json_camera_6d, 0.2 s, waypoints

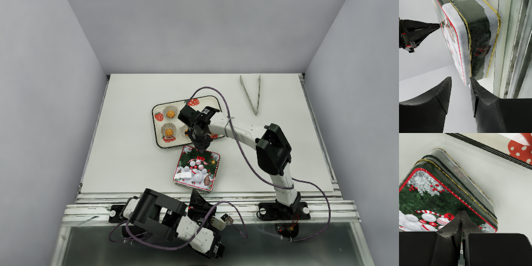R 5 76 958, -14 39 91, 84 -44 32, 0. L -19 245 875, 13 -66 74, -13 73 67, 24. Camera 952, 0 -50 -86
{"right": {"position": [0.005, 0.076, 0.958], "rotation": [-0.524, -0.808, 0.270, 0.841, -0.440, 0.316], "gripper": 0.000}, "left": {"position": [-0.019, 0.245, 0.875], "rotation": [0.982, 0.187, -0.010, -0.132, 0.729, 0.672], "gripper": 0.024}}

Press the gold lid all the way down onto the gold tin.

{"right": {"position": [0.005, 0.087, 0.985], "rotation": [-0.512, -0.814, 0.274, 0.854, -0.449, 0.263], "gripper": 0.000}, "left": {"position": [-0.020, 0.246, 0.876], "rotation": [0.982, 0.187, -0.007, -0.134, 0.731, 0.669], "gripper": 0.024}}
